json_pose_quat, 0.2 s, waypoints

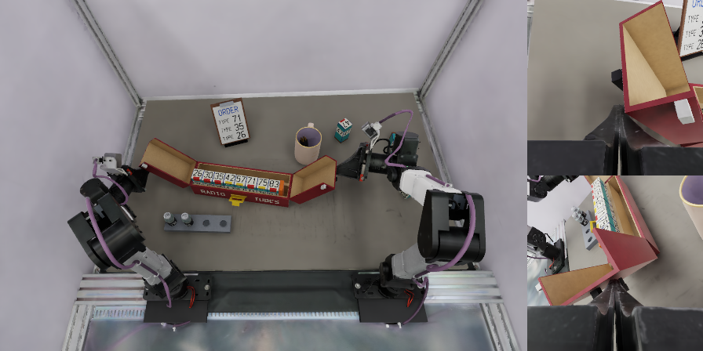R 308 -170 162, 27 95 -13, 70 -29 -65, 0. L 351 432 117, 96 -25 -15, -21 -95 24, 0. Camera -157 10 965, 49 4 -87, 0 -100 -5
{"right": {"position": [0.308, -0.170, 0.162], "rotation": [0.557, -0.720, -0.213, -0.355], "gripper": 0.000}, "left": {"position": [0.351, 0.432, 0.117], "rotation": [0.162, 0.758, -0.003, 0.631], "gripper": 0.000}}

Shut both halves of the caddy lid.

{"right": {"position": [0.328, -0.070, 0.222], "rotation": [0.561, -0.677, -0.353, -0.319]}, "left": {"position": [0.341, 0.352, 0.197], "rotation": [0.242, 0.797, 0.005, 0.554]}}
